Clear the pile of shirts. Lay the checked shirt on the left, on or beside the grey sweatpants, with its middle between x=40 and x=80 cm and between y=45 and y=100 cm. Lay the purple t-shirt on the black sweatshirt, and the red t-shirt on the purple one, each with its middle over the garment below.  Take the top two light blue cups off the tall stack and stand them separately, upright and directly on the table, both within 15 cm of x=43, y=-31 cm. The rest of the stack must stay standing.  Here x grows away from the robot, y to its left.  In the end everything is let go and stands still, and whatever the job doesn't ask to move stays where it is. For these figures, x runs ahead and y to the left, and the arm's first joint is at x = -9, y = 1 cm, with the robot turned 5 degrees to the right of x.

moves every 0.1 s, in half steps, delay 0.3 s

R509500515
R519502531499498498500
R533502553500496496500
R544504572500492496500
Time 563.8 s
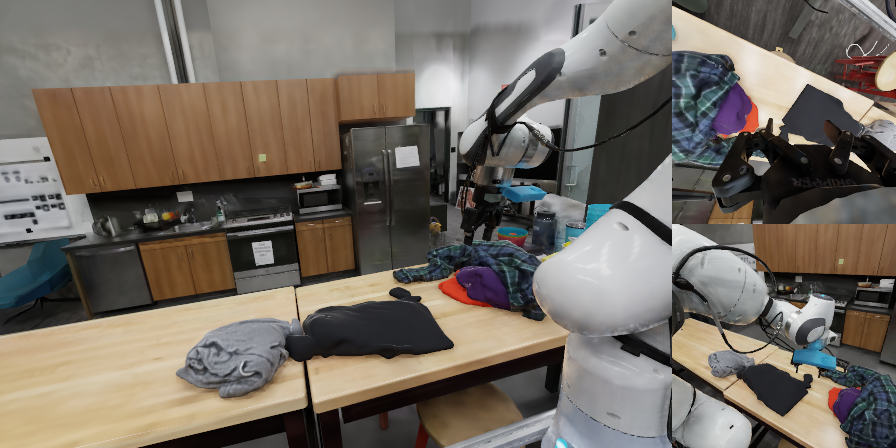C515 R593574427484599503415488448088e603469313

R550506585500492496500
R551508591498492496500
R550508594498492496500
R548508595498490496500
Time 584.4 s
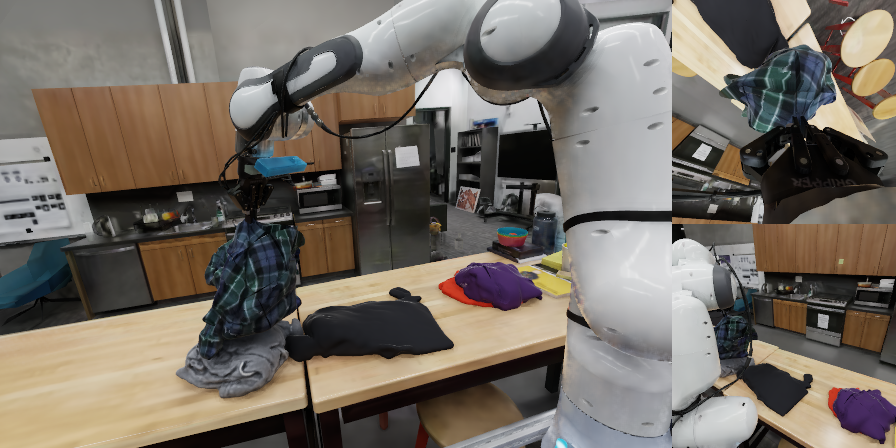C515 R440541419474595515448499414010e561476349

R453560526505504506490
R449562528505504506490
R444560532503502507490
R442558536503502507490
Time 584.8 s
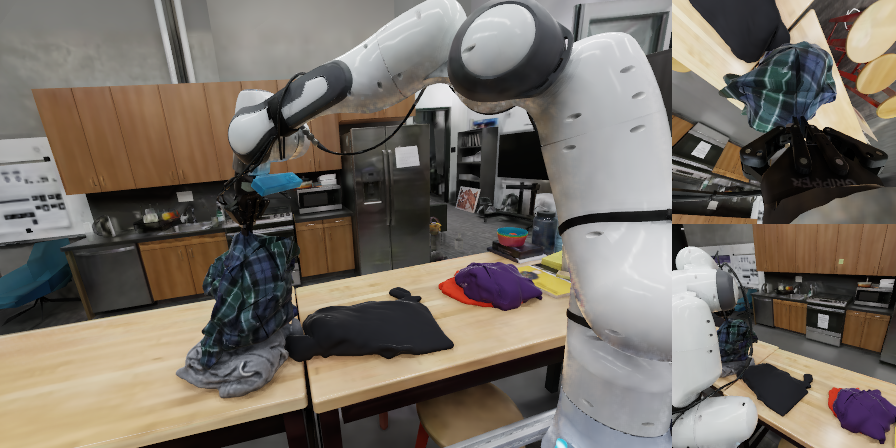C515 R435550422472595516448499414010e557479352

R439558539503502507490
R436558538503502507490
R436560538505502506490
R436562538505502506490
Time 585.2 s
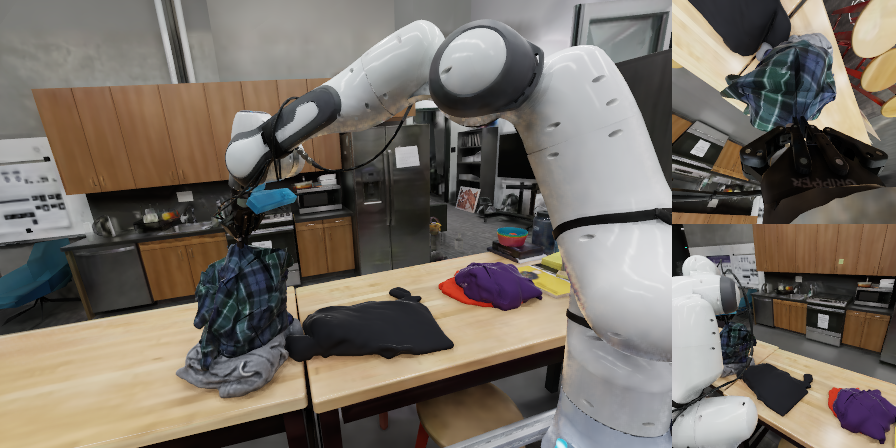C515 R429559425470594517449499414010e551483356

R436562538503504507490
R436562538503504507490
R437564540503504507490
R436564538503504507490
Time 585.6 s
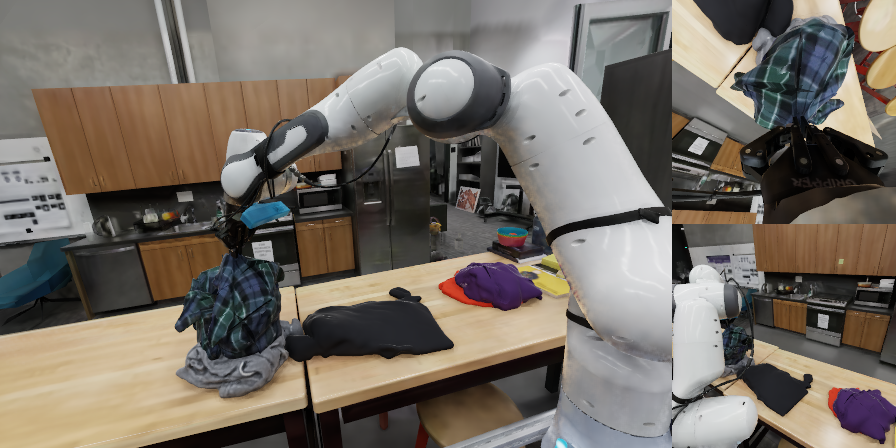C515 R421567429468593519449500414010e545490360

R436566538503502505490
R436566538503502505490
R435566541505502506490
R437564540505502506490
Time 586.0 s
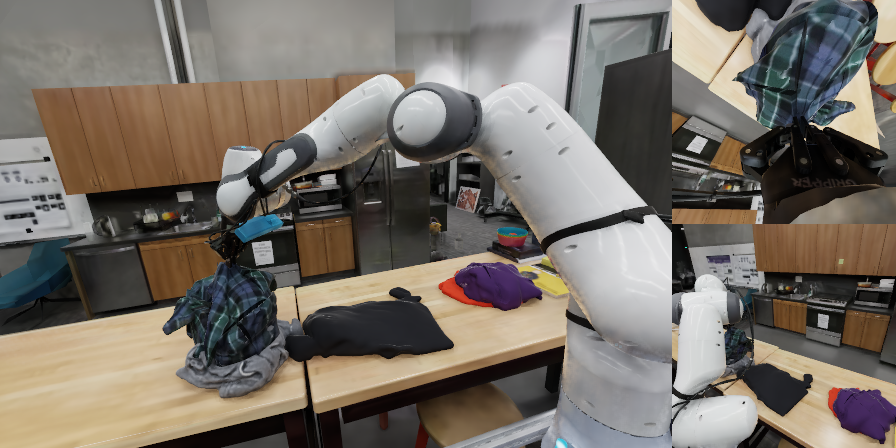C515 R414575433466592519449499414010e539498364

R450550534505504506490
R455544532503504505490
R461538529503504505490
R464534528503504505490
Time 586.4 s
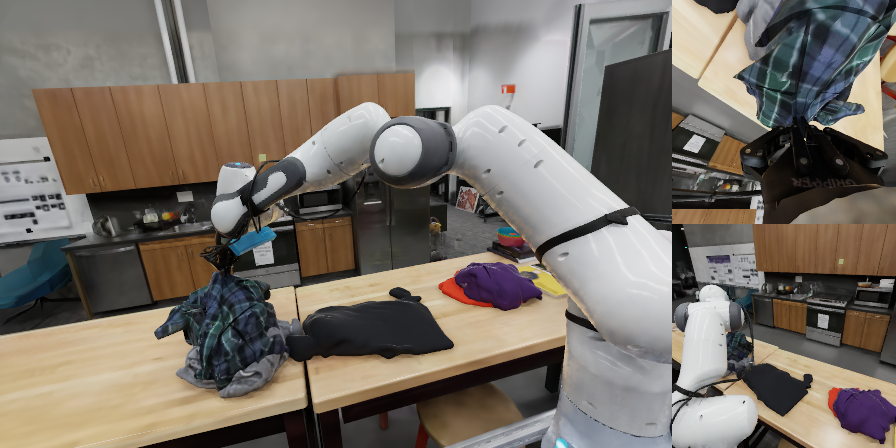C515 R407584436465591520449499414010e533507367

R468532526
R473530523
R477528522
R481526520
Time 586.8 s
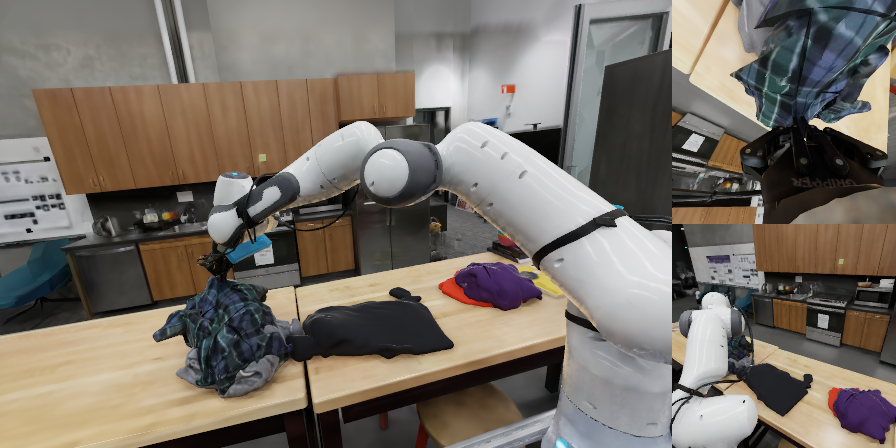C515 R402588438463590521449499414010e529514369

R484526518503502501490
R487526519
R491526518
R496522515
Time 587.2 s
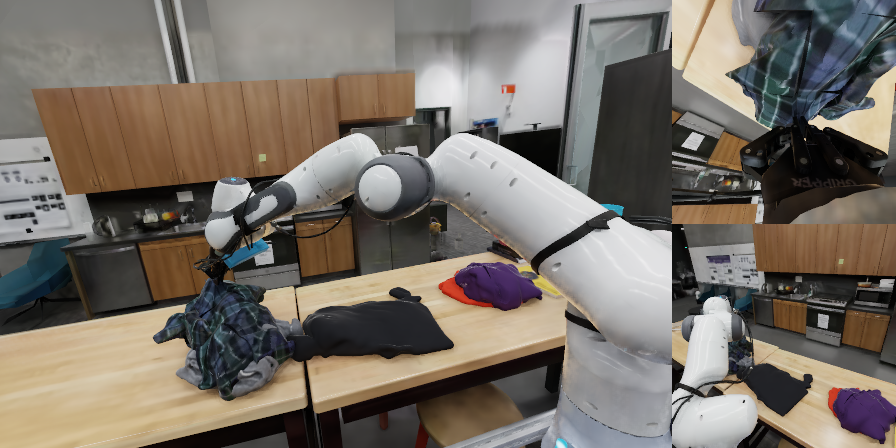C515 R399590440461590521449499414010e527519369

R500518513
R501514513501502497538
R503512512501502497538
R504512509501502497537
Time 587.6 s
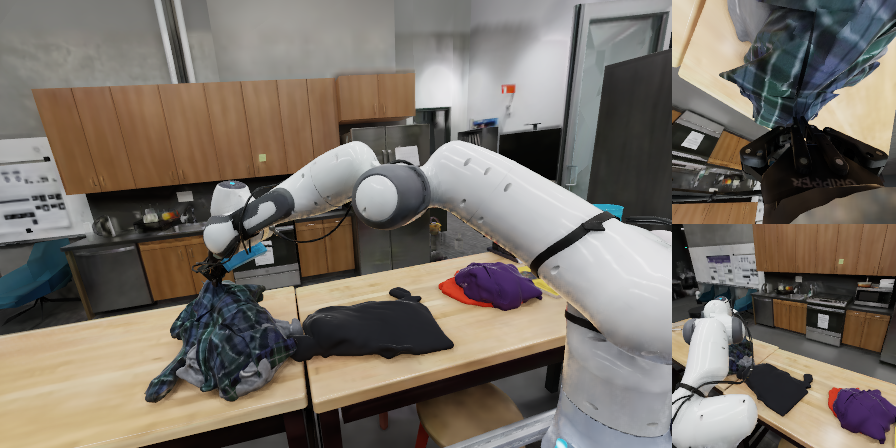C515 R397592441461589522449499414010e526522370

R505514506499502498528
R506516504499502498518
R503512503499502498509
R503506501
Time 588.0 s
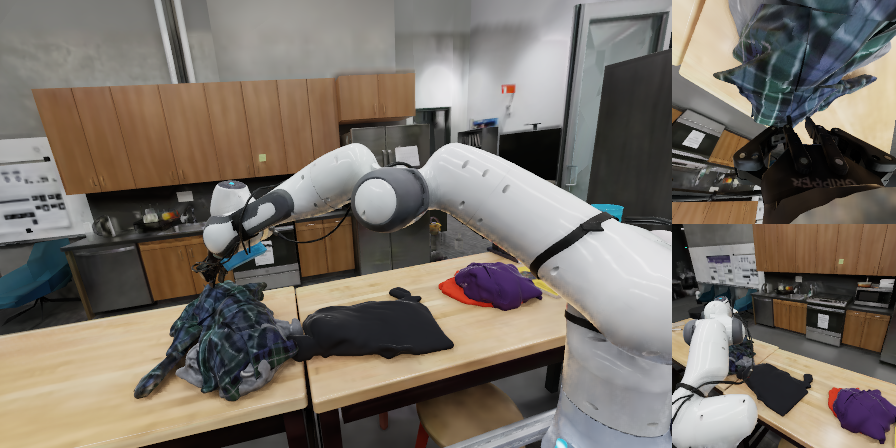C515 R397592442461589523449499414039e526523370

hold
hold
hold
hold
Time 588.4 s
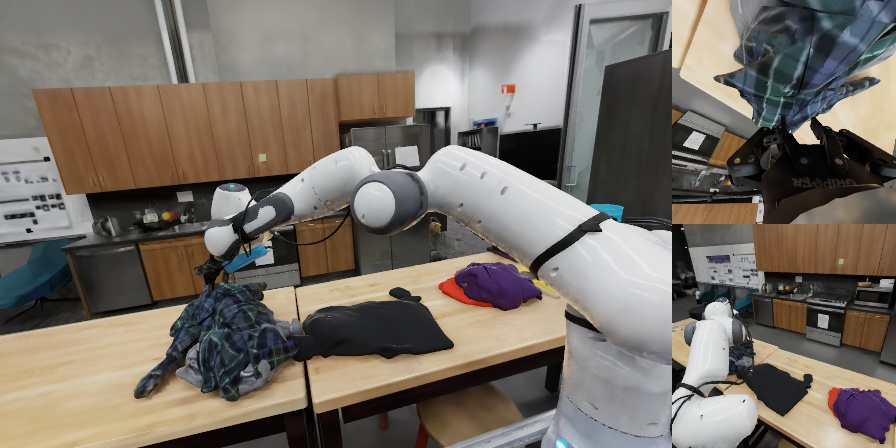C515 R398593442462590523449500414049e526524370

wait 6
R509482496
R517464490
R535426481
R555396470
R580390468
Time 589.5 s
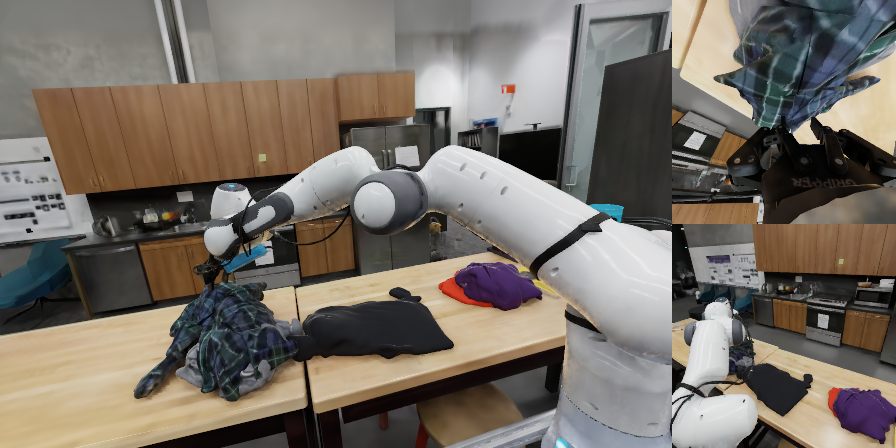C515 R397592442461589523448499415049e526522369

R600396469
R617426477494508496500
R624452482490516498500
R624478487488520499500
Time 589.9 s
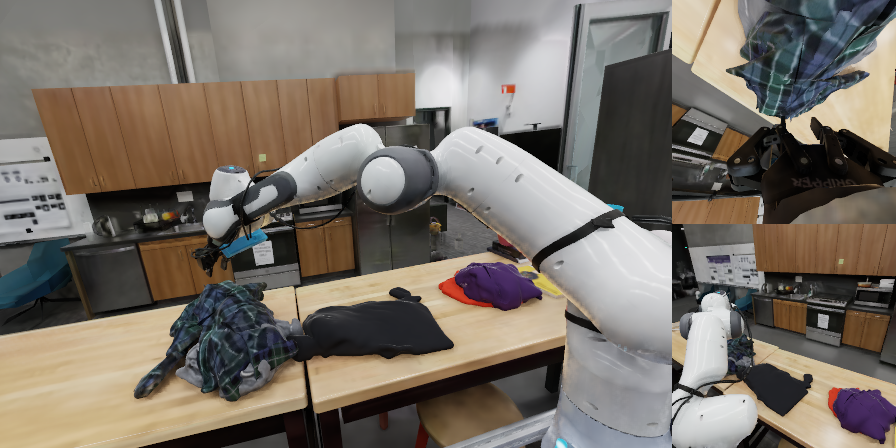C515 R401579441461589524448500415049e530513368

R621494490489522501500
R616502495490522502500
R611506497491522504500
R609506498490520507500
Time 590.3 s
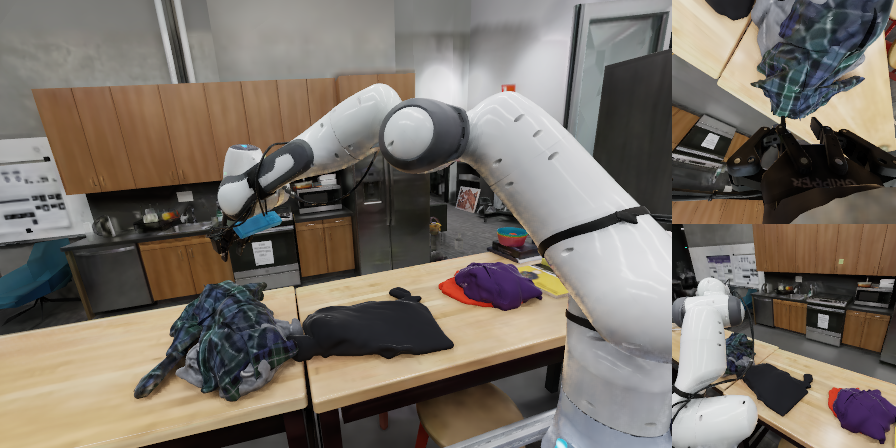C515 R418570442466591525440500420049e540497365

R607504499490520507500
R606500500492520506500
R604498500492522506500
R600498498493522508500
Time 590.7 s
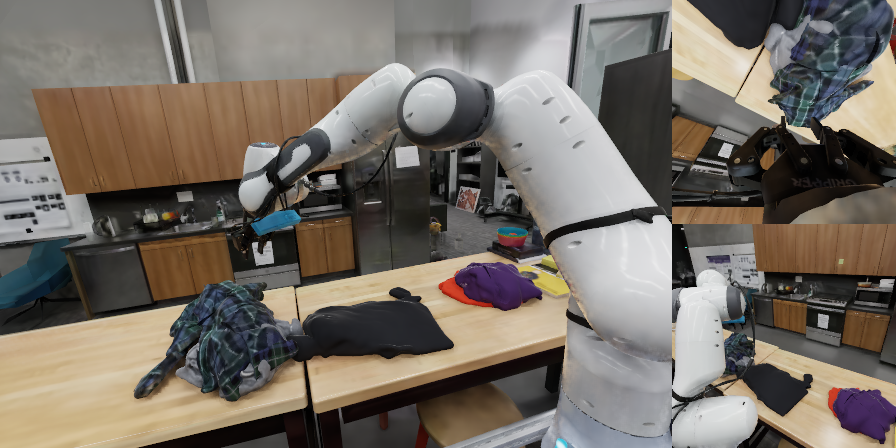C515 R433572445470592525431497428049e547489362

R598498499493520508500
R598498499493520508500
R598498501493520508500
R596498502494520507500
